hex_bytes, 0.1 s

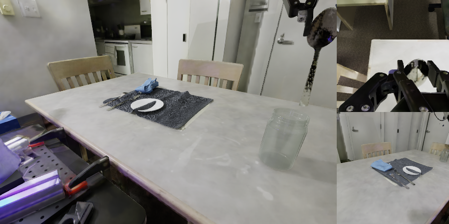R 243 -7 291, -30 77 -56, -82 10 57, 38. Camera 299, 0 44 90, 100 1 0

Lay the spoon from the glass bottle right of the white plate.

7F18877C57F57F48F7FFF
